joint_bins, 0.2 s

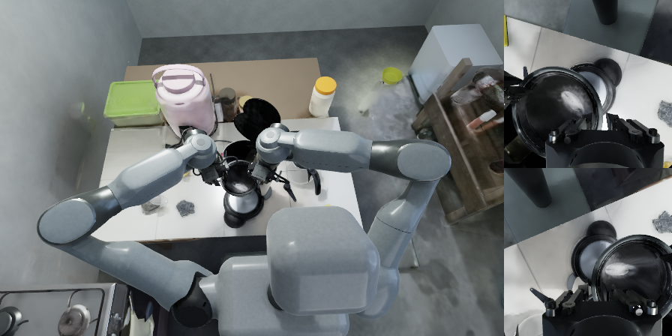R joints 70 69 -87 104 37 -4 -67, 386 41 285, 6 14 -99, 38 91 15, 23. L joints 97 44 -74 -115 -21 -21 65, 390 170 283, 5 -14 -99, -32 94 -15, 23. Camera -32 58 1253, 44 0 -90, -4 -100 -2

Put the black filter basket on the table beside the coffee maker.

127 126 127 131 126 127 130 62 129 126 130 127 131 128 127 62
